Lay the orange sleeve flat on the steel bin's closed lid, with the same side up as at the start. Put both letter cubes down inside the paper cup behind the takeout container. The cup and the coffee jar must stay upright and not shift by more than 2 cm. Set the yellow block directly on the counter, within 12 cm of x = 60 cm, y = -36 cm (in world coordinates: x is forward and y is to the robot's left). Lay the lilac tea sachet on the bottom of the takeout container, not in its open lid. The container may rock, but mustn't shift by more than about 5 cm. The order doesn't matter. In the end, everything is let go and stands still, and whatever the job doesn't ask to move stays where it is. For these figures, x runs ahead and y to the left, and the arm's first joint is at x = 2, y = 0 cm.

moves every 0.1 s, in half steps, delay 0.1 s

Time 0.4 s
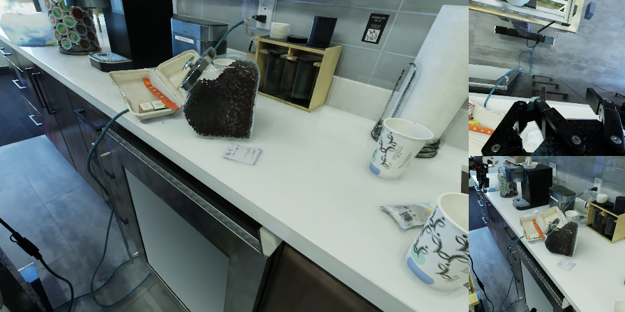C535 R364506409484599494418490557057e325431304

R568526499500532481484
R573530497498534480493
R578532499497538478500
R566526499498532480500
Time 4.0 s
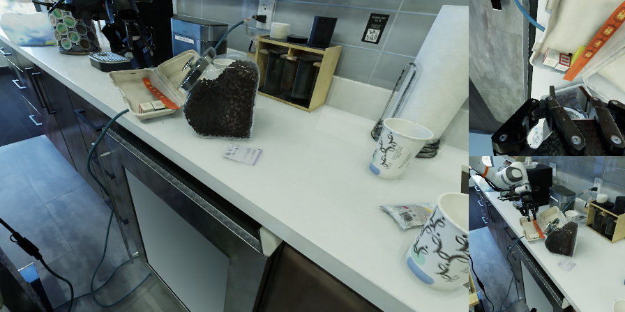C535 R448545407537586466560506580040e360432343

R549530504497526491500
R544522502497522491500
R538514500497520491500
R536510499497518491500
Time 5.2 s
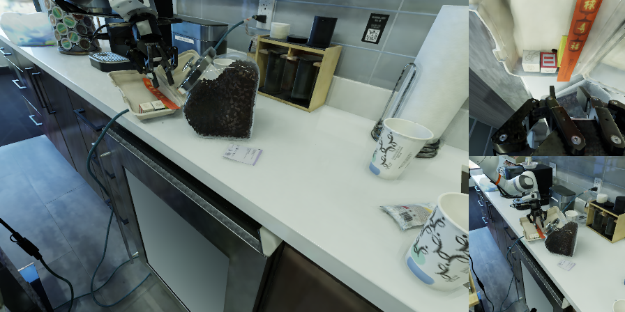C535 R458555408535584458577500564040e374439350

R511494499495504496500
R511492499495502496500
R509492497495502496500
R509494499
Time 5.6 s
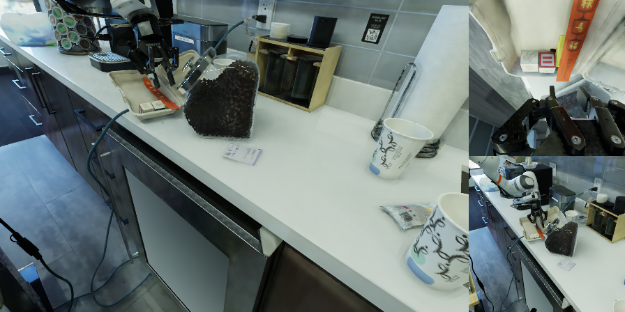C535 R459555408536583456577500563040e375440351

R504498499
hold
hold
hold
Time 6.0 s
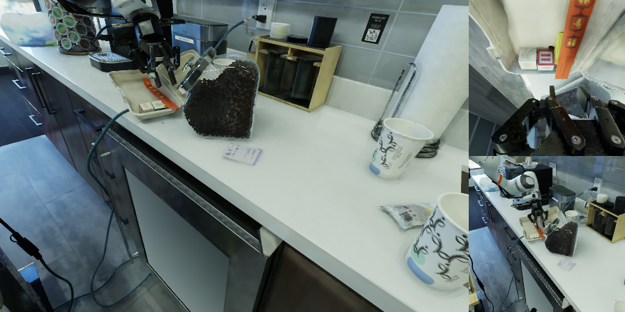C535 R460554408536582455578500563040e375440352

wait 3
R513520485
R523536474
R524540472
R523548476504502501500
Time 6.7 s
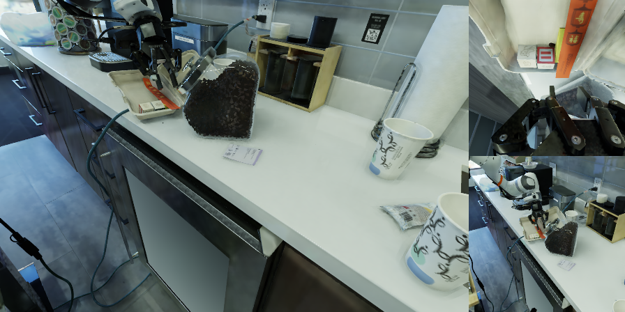C535 R462557404536581453578501562040e377441352

R521548482
R519542487506500502500
R516538489506498500500
R513534492506498500500
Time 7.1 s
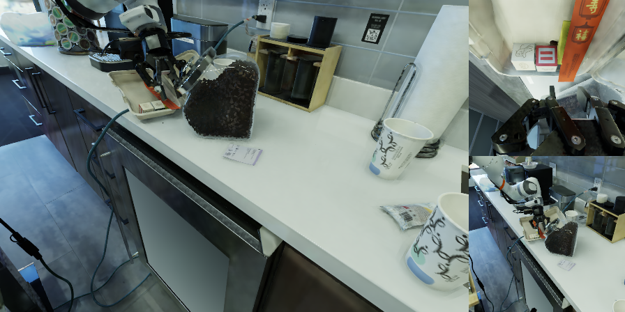C535 R465562401535580452579502561040e380443353

R512530496506498500500
R507522498508498501500
R507520498508498501500
R507520498508498501500
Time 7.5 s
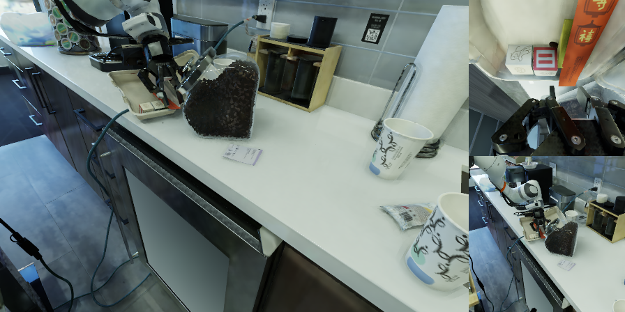C535 R466565400535580452579501561040e381444353

R508522494506498502500
R506526494506498502500
R505522497508496503500
R504516499508496501500
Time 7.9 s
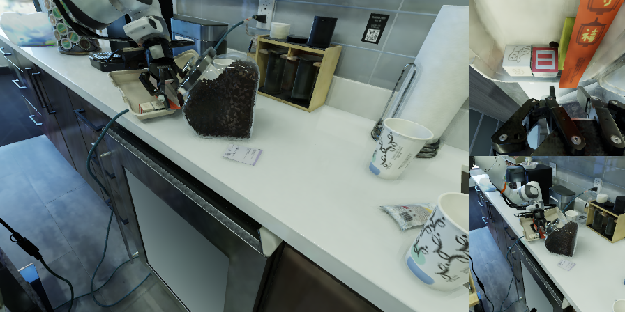C535 R467567399535580452579502561040e382445353

R504512501508498501500
R502508501506498500500
R499508502506498500500
R499508502506498502500
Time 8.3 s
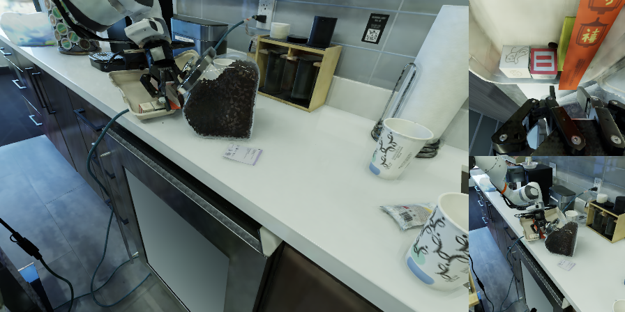C535 R467568399536581453579501562040e382445353

R498508499506498502500
R497506497
R494504498
R494500500
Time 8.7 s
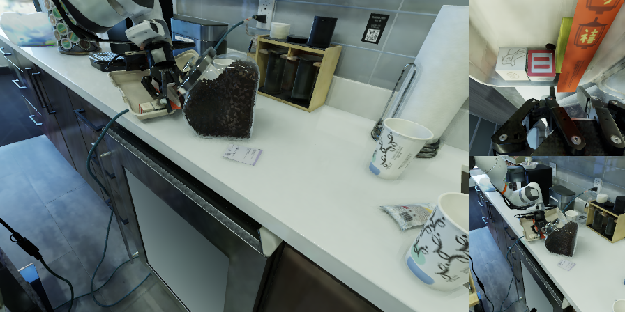C535 R468569399535582455579500562040e383445353

R495496503
R497494501
R498494499
R499494497
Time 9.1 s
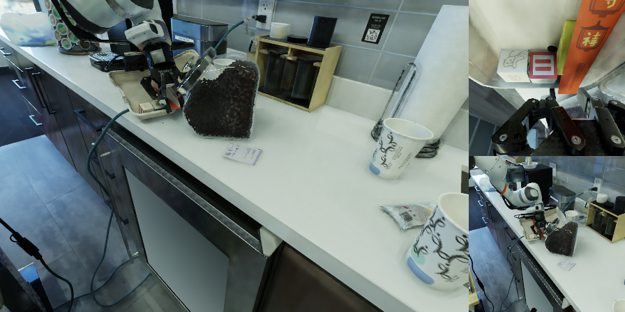C535 R467569399535582455578500562040e383445353

R499494497
R499494497500500500479
R499494497500500500479
R499496497500500500483
R499498497500500500492
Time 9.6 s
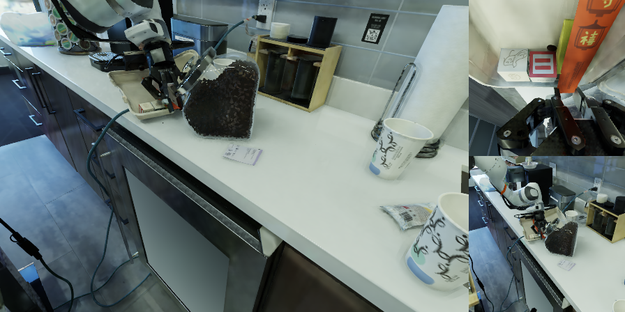C535 R467569399536582455578500562027e383445353

R499500497500500500493
R499500497500500500493
R500500500500500500493
hold
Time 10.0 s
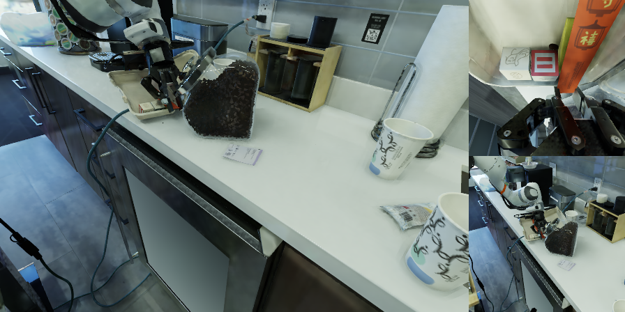C535 R467568399536582455578500562027e382444352

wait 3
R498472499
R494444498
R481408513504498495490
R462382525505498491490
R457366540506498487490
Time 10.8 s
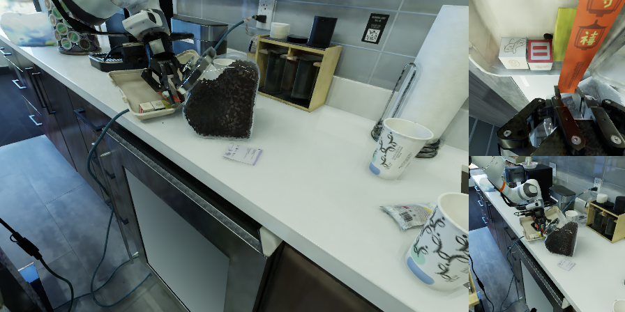C535 R468559402539582458577495563019e377441350

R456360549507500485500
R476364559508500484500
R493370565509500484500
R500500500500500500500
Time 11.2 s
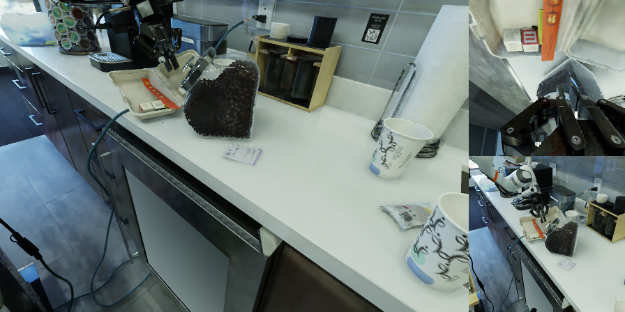C535 R464538411549579464574484566016e368435347

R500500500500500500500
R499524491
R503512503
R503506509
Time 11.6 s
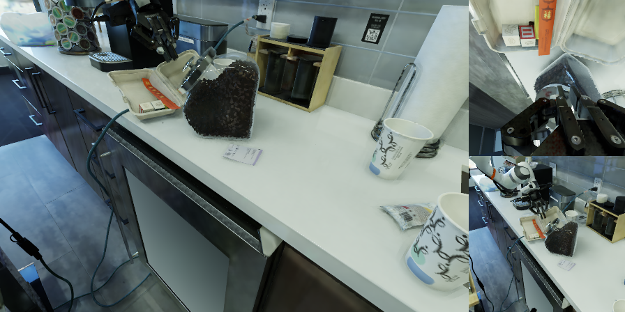C535 R464537410550579464574484566016e366434346

R503506509
R498534506497502509524
R493564502492504516524
R486592497488506523521
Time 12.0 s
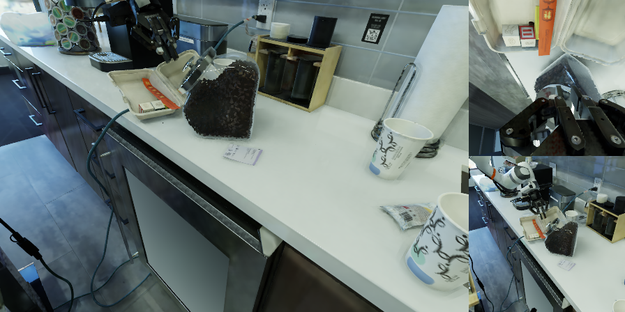C535 R464539409549579463574485566029e367435347

R488584498489506521512
R496586494489508520500
R505584491490508518500
R508574490491508516500
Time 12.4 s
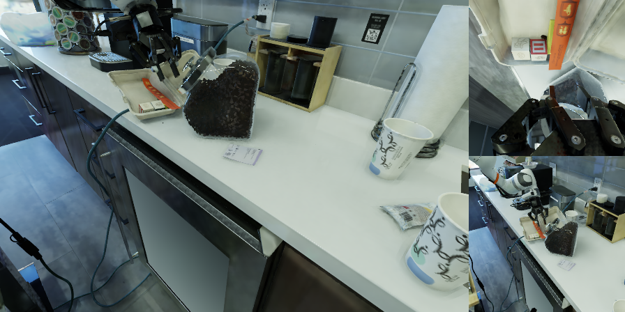C535 R462552407542582460575494565041e372438350

R515568486494506513500
R519560487495504509500
R523550489496502507500
R522536499
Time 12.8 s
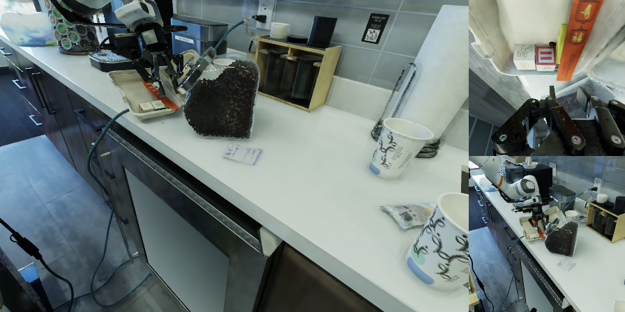C535 R463561403537582456577499563041e377441352

R523532501
R524530504
R524530504
R522524505
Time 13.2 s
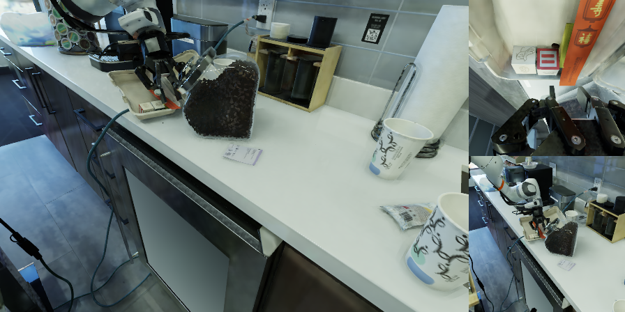C535 R464564401536582456577500563041e379442352

R522524505
R522524505
R522524503
R522526503
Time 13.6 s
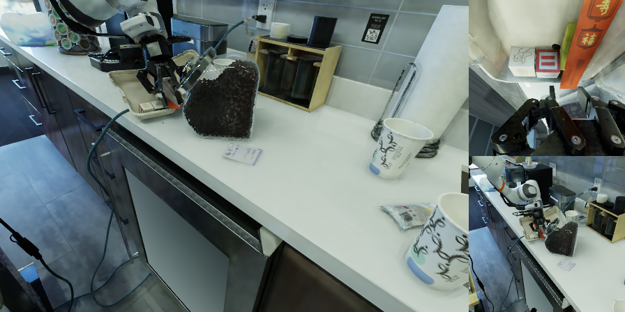C535 R465566400535582456577501564041e380443353

R522524505
R519520506
R516516508
R516512509
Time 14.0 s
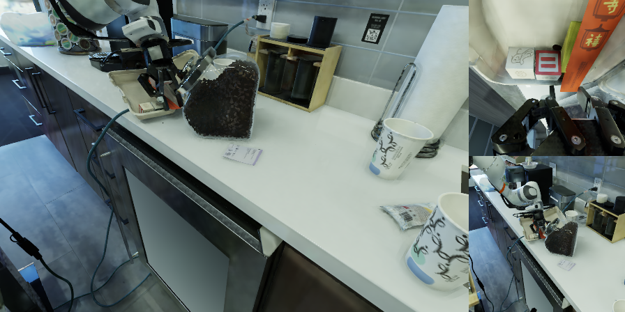C535 R466568400535582456577501564041e380444353

R516510509
R516510509
R514510509
R510510508
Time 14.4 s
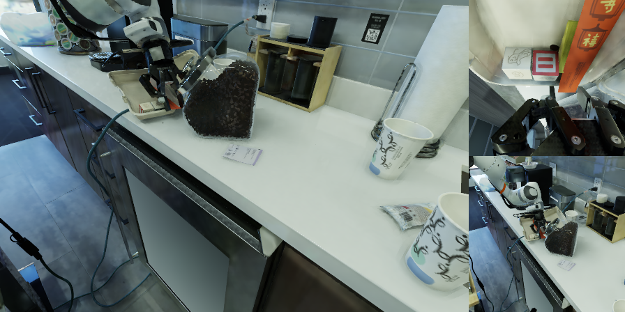C535 R467568400536582456577501564041e381444353

R505506504
hold
hold
R497496501
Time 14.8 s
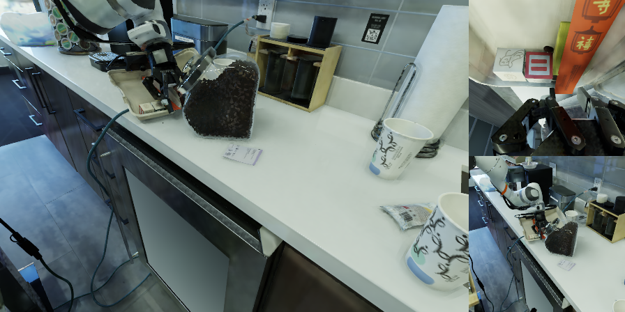C535 R468570401536582456577501564041e383445354

R496496501
R496496499
R497496497
R497496497
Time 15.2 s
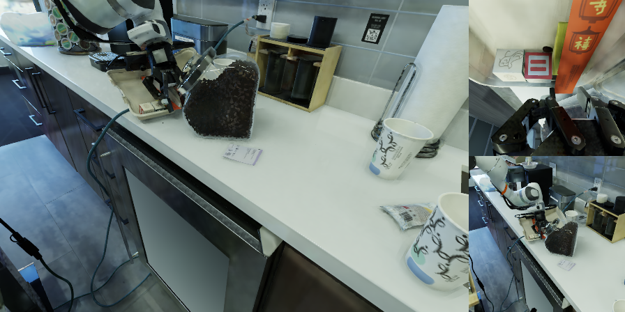C535 R468569401536582456577501564041e382445354

R497496497
R497496497
R497496497
R494496492
R492494487
R490492486
R490492486
R490494486
R490494486
R490494486
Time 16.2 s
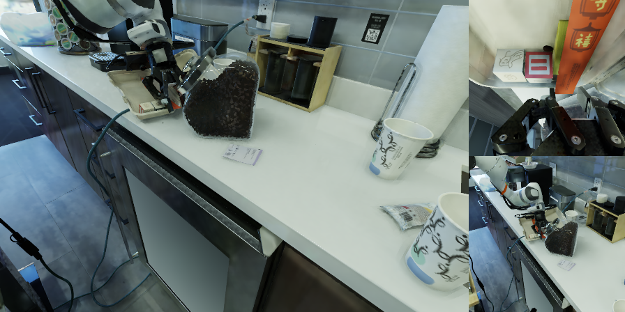C535 R468569401536582456577501564041e382445354

R491494489500500500479
R494496492502500501479
R497498497502500501482
R500500500502500501492
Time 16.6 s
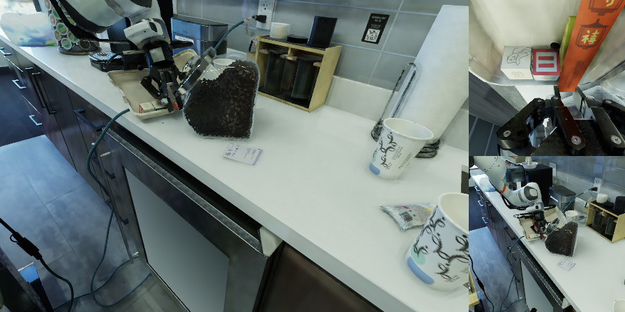C535 R467568399536582455577501564027e381444353

R501502503502500501493
R503504505502500501493
R503504505502500501493
R503504505
R501504503
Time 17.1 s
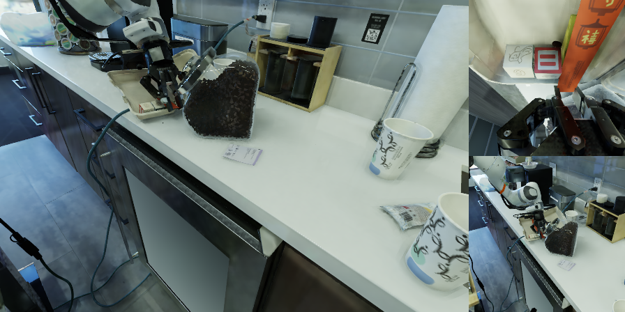C535 R467568399536582456577501564027e381444353

R501504503
R502504501
R502504501
R500504500
R500504500
R499504502
R499504502
R499504502
R499504502
R499504502
hold
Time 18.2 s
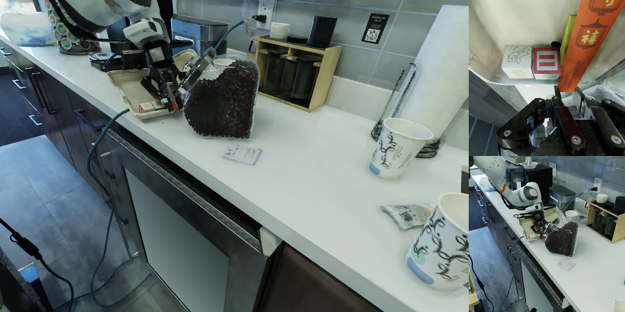C535 R467568399536582456577500564027e381444353

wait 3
R501482503
R501464503
R501446504
R499430502
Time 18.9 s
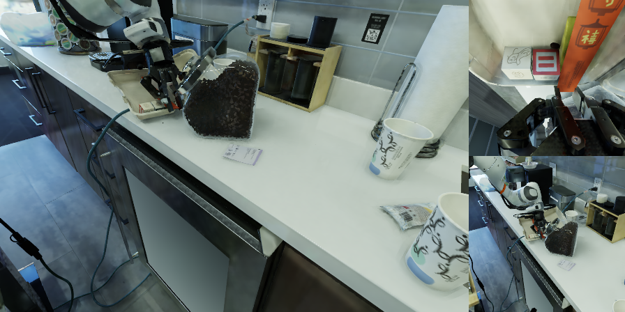C535 R467567400536583457578500563027e380443353

R497436497
R494450494
R491466489494498500490
R491478489493498502490
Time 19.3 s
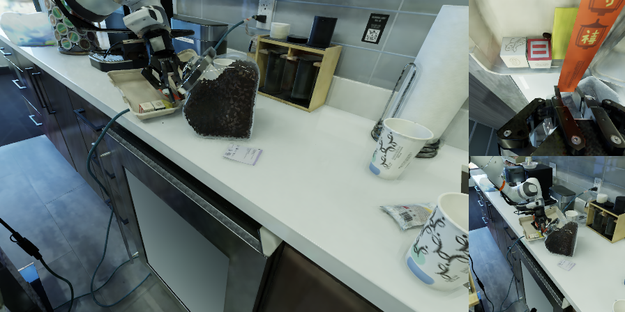C535 R468562401536583458578497563027e378442352

R490482486493498502490
R490482486493498502490
R491482489495500503490
R492486493
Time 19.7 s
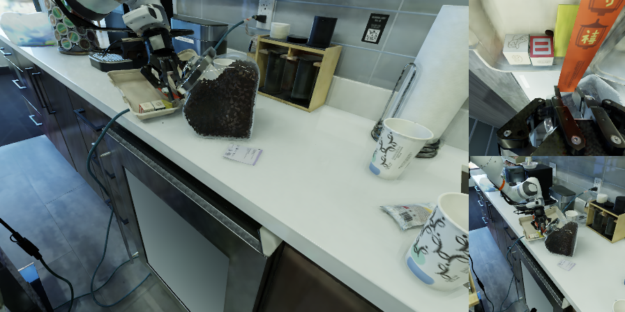C535 R467561400536583457577500563027e378441352

R495490496
R497496497
hold
R499504497
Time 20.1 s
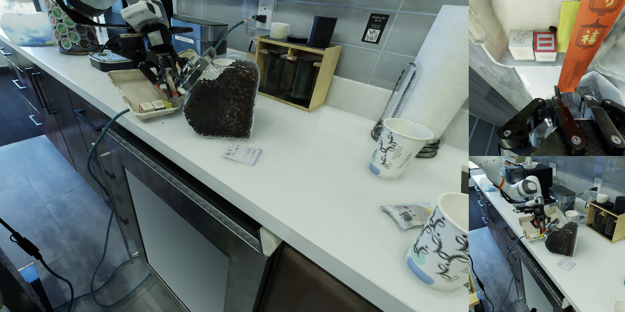C535 R466559400536582456577500563027e377441351

R500504500
hold
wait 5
R492470512
R480440523
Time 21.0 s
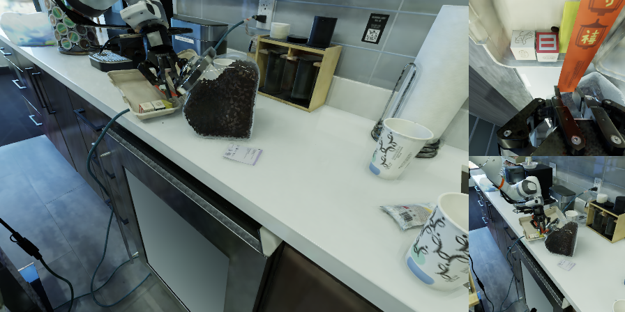C535 R466559400535583456578501563027e376440351

R477406539501498496490
R477382549501498492490
R491366565505496485490
R503362575507496479490
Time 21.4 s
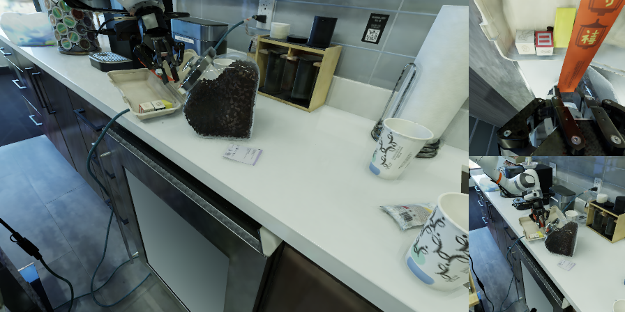C535 R463545406538582458577496563027e371437349

R515364581509496478490
R520366585510496476490
R528376592511498474490
R532386599511498472490
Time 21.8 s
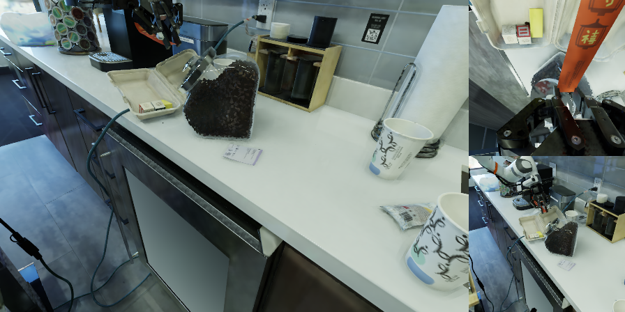C535 R465525418548581465574484565027e366435348

R536412601509498472490
R536436601509500473490
R539458599506500477490
R541478604507502479490
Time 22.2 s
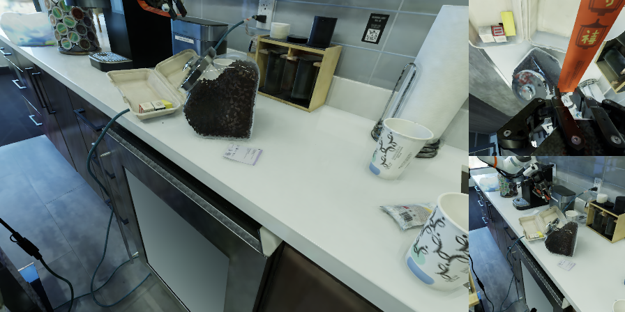C535 R467512431558576472570471566027e365436351

R544490609507502479490
R546494614508502477490
R539500591504502482490
R541500592504502480490
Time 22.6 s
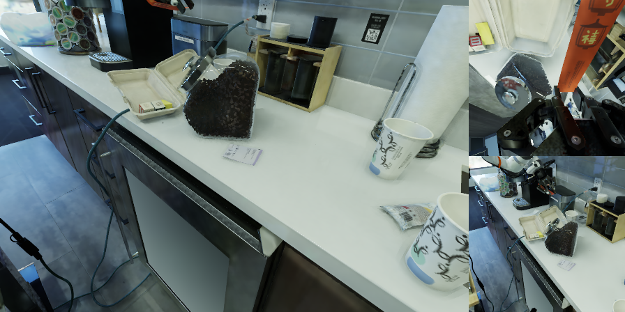C535 R471510444564573476566463565027e369440357

R542498594506502481490
R546496602508502477490
R551502608506504481490
R554510609504504482490
